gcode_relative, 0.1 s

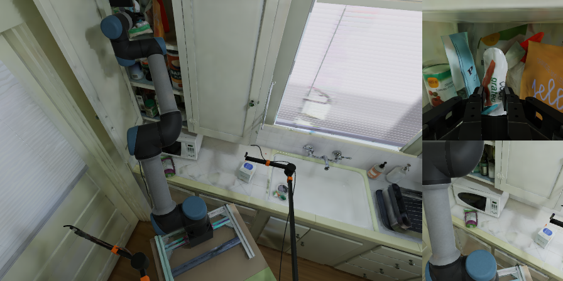R 782 -36 1076, 87 -48 -14, -48 -88 0, 23. Camera -411 96 1433, 60 -27 -75, -41 -91 0

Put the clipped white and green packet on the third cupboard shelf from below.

G91 G1 X1.2 Y-0.3 Z-1.5 A0.0 B0.0 C0.0 S0.4
